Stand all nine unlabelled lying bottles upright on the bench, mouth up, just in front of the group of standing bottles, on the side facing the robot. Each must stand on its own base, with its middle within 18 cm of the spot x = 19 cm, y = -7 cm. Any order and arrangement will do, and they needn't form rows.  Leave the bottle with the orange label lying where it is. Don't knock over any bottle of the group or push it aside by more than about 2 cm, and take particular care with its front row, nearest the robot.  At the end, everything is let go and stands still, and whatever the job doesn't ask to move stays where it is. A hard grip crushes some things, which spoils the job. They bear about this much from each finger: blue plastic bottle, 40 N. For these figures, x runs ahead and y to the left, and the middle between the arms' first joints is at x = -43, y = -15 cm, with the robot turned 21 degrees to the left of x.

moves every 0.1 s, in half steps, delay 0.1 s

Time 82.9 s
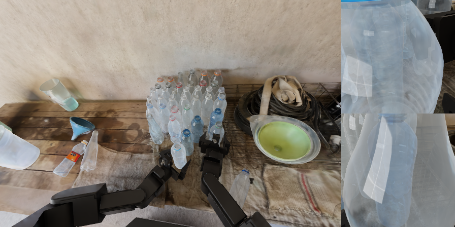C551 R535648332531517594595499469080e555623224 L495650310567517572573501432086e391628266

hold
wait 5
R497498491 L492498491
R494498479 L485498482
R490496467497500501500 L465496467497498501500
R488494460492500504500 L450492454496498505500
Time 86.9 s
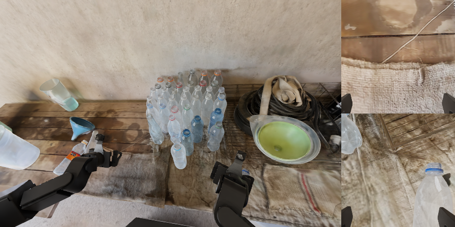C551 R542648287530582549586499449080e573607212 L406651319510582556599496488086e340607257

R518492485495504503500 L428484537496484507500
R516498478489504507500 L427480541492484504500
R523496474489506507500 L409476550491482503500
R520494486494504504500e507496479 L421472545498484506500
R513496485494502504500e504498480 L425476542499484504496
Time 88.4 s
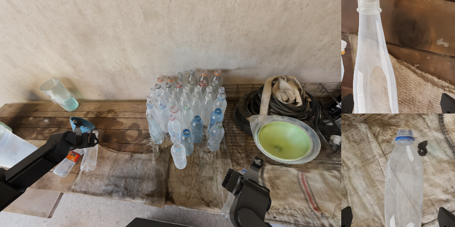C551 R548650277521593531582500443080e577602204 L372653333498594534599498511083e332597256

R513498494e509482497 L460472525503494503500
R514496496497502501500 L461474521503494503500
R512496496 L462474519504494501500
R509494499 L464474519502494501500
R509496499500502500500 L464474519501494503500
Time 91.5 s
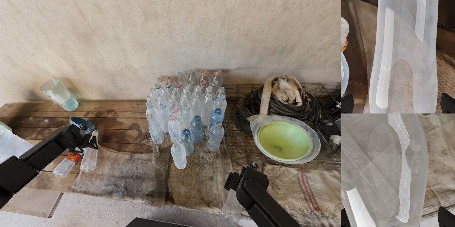C551 R550671270498599484581492442080e576600214 L363670330504599487598499518083e339595267

R493516502495498503500e502482526 L512524496492500499500
R501506503 L517520493494502500500
R503502499499498497494 L520514496496504499494
R503504497498500499494 L520512496496504499494e511496512
R503502499500500500488 L520510496498502499488e511496512
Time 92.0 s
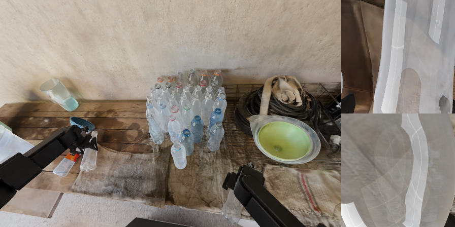C551 R548673270495598481581493442074e576599217 L363672330505598483598498519077e341594269

R501500498500500500488 L513508498499504502488
R501502498499498497488 L513508498498502499488
R501500498499498497488 L516508497498502499488
R498500499500500500488 L509506499500500500488
R500500500500500500488 L501502498500500500488
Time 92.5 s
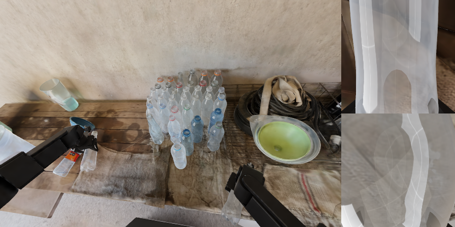C551 R548673270495598481581493442055e576599218 L365673330504598483598499517056e342594270

R500500500500500500488 L499502497498500499488
R500500500500500500494 L499502497498500499488
R500500500500500500494 L497502497500500500494
R500500500500500500494 L499502497500500500494
R498488499503500499504 L497490497502500501494
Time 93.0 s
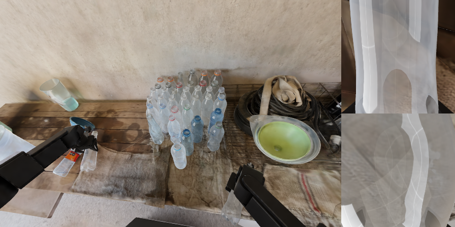C551 R548673270495598481581493442055e577598217 L365673330504598483598499517055e342593270

R497476501505500497500 L497478497504500501504
R494450500515496494500e519462494 L501452496516502501500
R489432502524494491500e524456485 L493428496526502505500
R483412501531492489500 L490406492534502505500e431450454
R477412501536494487500 L498408489540504505500e436454451
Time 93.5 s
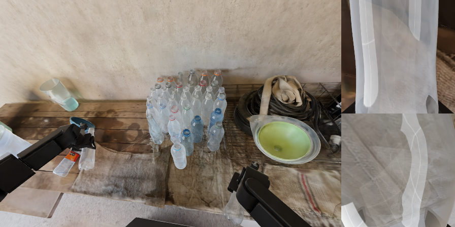C551 R549659271505600498580495440055e580592214 L365659330500600503598499521055e335588265

R474416502535492489500 L510416484536508506500
R475432492528492491500 L513424485532508505500
R481462494516496495500 L513460487519506500500
R486484497506496500500 L501484490506504500500
R494498500 L493496496
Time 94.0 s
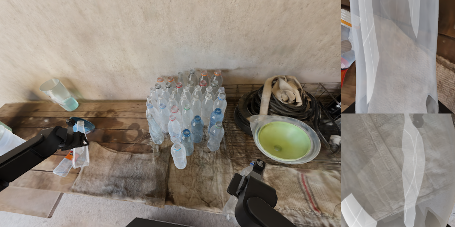C551 R546649270511598514581499441055e582588211 L367649328499598520599498517055e327583259

R496498501 L491496497
R496498501 L492496497
R496498501 L491496497
R496498501 L492494497
L494496500
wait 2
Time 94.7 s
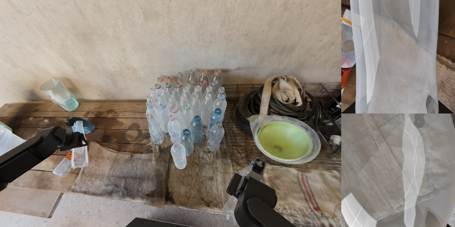C551 R546648271511598515581500442055e582588210 L366648328498598520599498517055e327583258

hold
R496500507505494497500 L517498499506506500500
R492498512511490493500 L532496498512510502500
R484498516514486490500 L559496495516516501500
R475498519516482491500 L576496494521520501500
R466502520517478493500 L590498488522522499500
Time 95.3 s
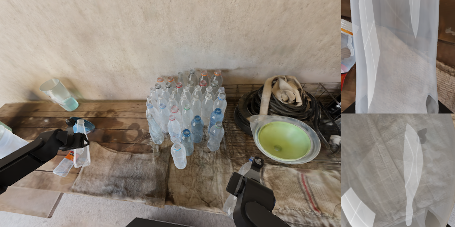C551 R545647275517595527586499448055e582589211 L371645329496594534599500510055e327585258

R466502525520478492500 L602502486520524498500
R474506514513484494500 L594506485514522496500
R472506514512484496500 L589506486514522496500
R472502520517484493500e489528494 L585502491518520498500
R470506520515484494500e487532494 L596506486516520497500
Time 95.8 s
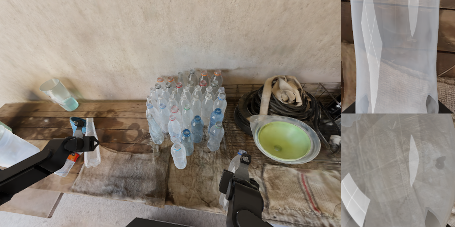C551 R540646282519586548593499464055e580593211 L389643328502585553600501494055e331591260

R466508520513484498500 L603506484516522495500e537548515
R477500526518486496500 L601506483515522494500e538548513
R478498526518486498500 L598506485513520492500
R484506516509490499500 L571498495511514493500
R485504518511492498500 L571502490510514495500
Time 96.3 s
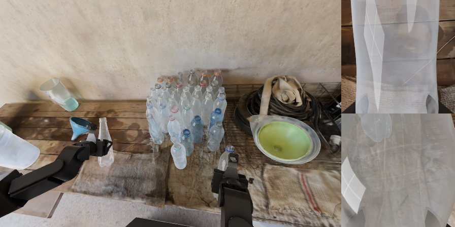C551 R533644287514577562597501477055e578598210 L407642327512576564598500481055e338599263

R482500528518488498500 L577504490514516496500
R478508526515486499500 L601508483513522492500
R492510516507494498500 L578508482508516494500
R493508521509494497500 L568506485508514494500
R482504528518488498500 L577500490515516494500
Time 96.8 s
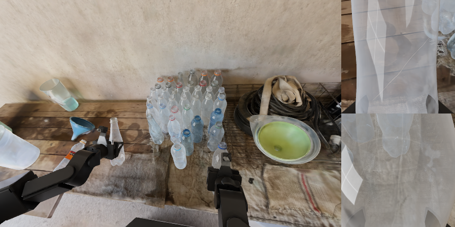C551 R528643293508566574599501488055e577600209 L421641327522566572596501471055e344604265

R480510527517488499500 L596504486515520492500
R492512516509494499500 L575512483508516494500e539536505
R495508521509494499500 L563514488508512494500e536536499
R486504529517488499500 L567512495511512493500
R483510530519488500500 L585504497515516492500
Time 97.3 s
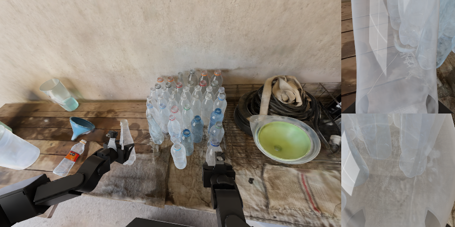C551 R524642299500555583600502499055e576602209 L436640324534555576591500459055e350610266

R495516515507494498500 L565506496510512495500
R496514518509494499500 L559516493508512494500
R487506527519488500500 L566514497513514492500
R489514528516488501500 L581516491513516492500
R489518528516488501500 L586516489514518490500
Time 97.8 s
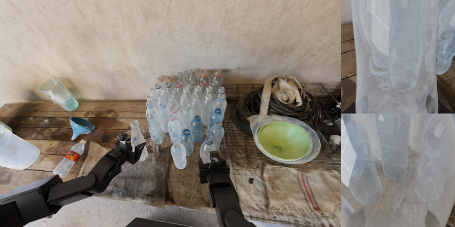C551 R518642305487539591599502513055e575605209 L454638324549538578585500447055e359616266

R490516528520488503500 L584518490514520490500
R494520523514490503500 L565522495511514493500e541530493
R497524522512490502500 L563524494511514493500e543530491
R494520523516490503500 L563524496510512489500
R499520521510494501500e486520504 L547518503506508494500
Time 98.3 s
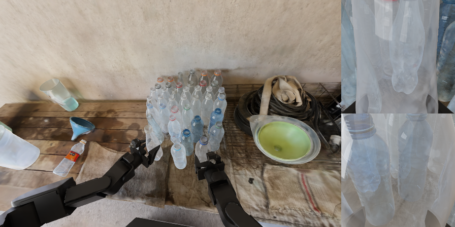C551 R514643310475524594597503525055e573607209 L468640322563524574577500436055e366621266

R500524519506496500500 L541518503506508496500
R501520517509496503500 L539516503509508492500
R502524513506496502500 L534520501504506495500
R506528508 L522528499
R505528504 L513530498
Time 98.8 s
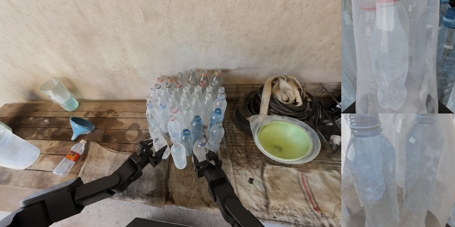C551 R514646312471517594596502529055e571610210 L473642322567516572573501432055e370623266

R501524503 L511528498
R499526502 L515524494
R498528499 L517522493
R498528499 L516522495
R497526497 L515524492
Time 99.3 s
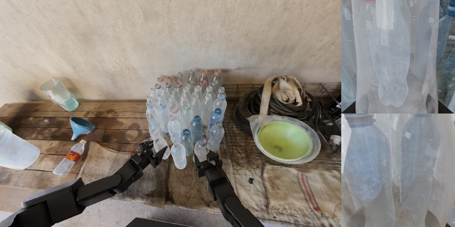C551 R514649313471516594596502529055e570611211 L473646323567516573574501432055e371624265

R498524499 L515522492
R496524499 L517520493
R496522499 L517518493
R497518497496500499527 L517514493496502501524
R497514497496500499527 L518512491496502501524
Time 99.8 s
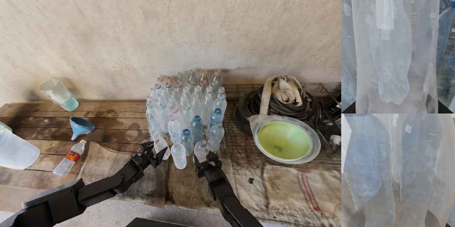C551 R514650313471516594596502529063e569612211 L473647323567516573574501432062e371624265

R497514497497500501518 L518510491498502499516
R497514497 L518510491
R497514497 L518510491
R498510499 L512508496
R500506500 L504504499
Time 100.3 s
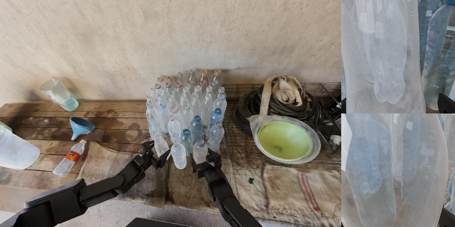C551 R513651313471517594596502529080e569612211 L475648322567517572573500432078e372624265

L500504500
hold
hold
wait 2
R503500491 L494498492
R505498479 L486498485
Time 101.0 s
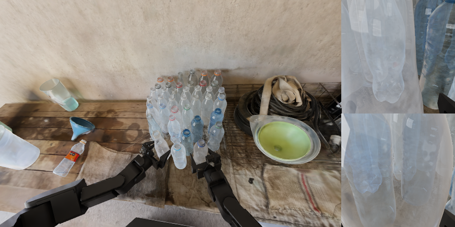C551 R514652313471517594596502529080e570612209 L475649322567517572573500432078e371624264

R513486454496498499500 L468486464497500501500
R521468437 L457470447497502503500
R520464454499500497500 L456470460
R514462458 L456468466501500503500
R510458459499498502500 L463466464
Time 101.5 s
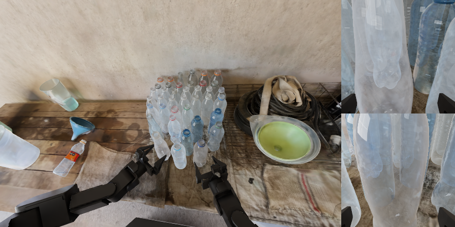C551 R517650302472521594596502528080e575606203 L468646314566521572574500433078e365624261

R513462454 L463464458500504500500
R520464467499500497500 L464474469
R510468476 L468474476501500503500e467494480
R505470479 L475478479e472498482
R508476482 L478478484
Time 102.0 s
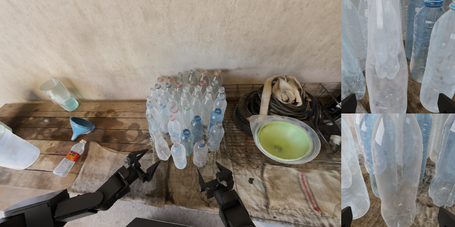C551 R519645293471524593596502529080e579600198 L464642305567524570572498431078e358623258

R508478484500500500500 L474478495
R507478485 L473478497504498501500
R506478487 L474482495
R508478488 L477480494502500501500
R508480490500500500500 L477482494
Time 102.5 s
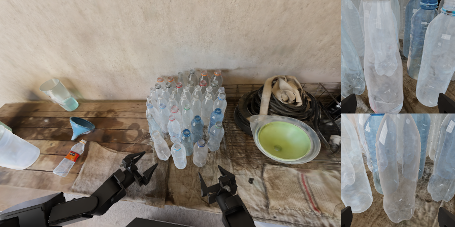C551 R520644290471524593596502529080e580597196 L461640303567524570572499431078e356623257

R506482494 L479484499
R504484499 L483488501
R504488499 L484490503
R504488499 L486490504
R504488499 L485490506
R504488501 L485490506
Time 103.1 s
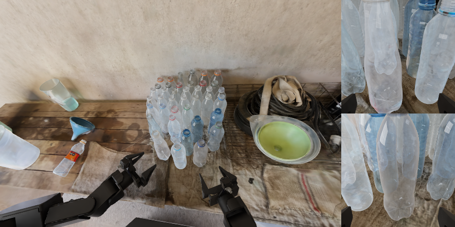C551 R521643289471525592596503529080e581596195 L460639303568524570572498431078e355622256

R502490501 L488492504
R500494500 L493494502
hold
hold
hold
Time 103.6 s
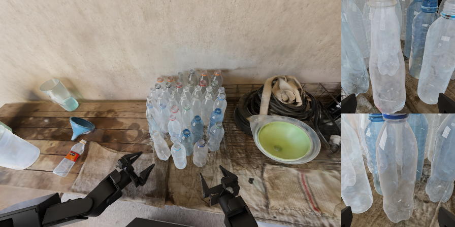C551 R521641289471524593596502529080e581595195 L459638303567524570572499431078e354621256

hold
hold
hold
hold
hold
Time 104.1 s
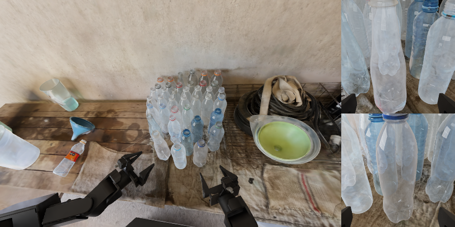C551 R521641289471524593596502529080e581595195 L459638303567524570572500431078e354621256

hold
hold
hold
hold
hold
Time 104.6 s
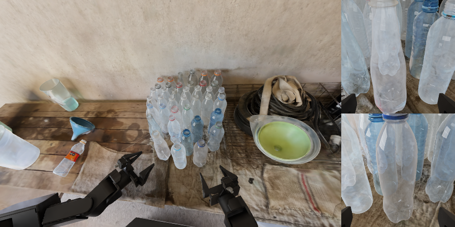C551 R521641289471524593596502529080e581595195 L459638303567524570572499431078e354621256

done
